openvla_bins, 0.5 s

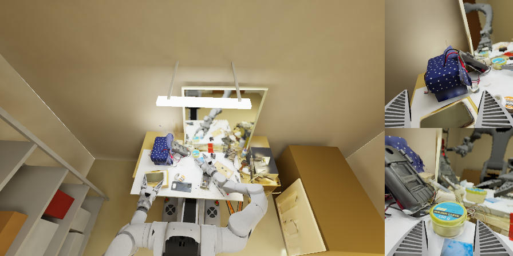R 59 258 1464, -47 -40 79, 87 -38 32, 83. L -266 348 1139, 7 -49 87, 94 32 10, 119. Camera 1313, -1 -65 -76

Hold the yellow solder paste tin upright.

119 122 145 137 124 131 178 128 128 128 128 128 128 252
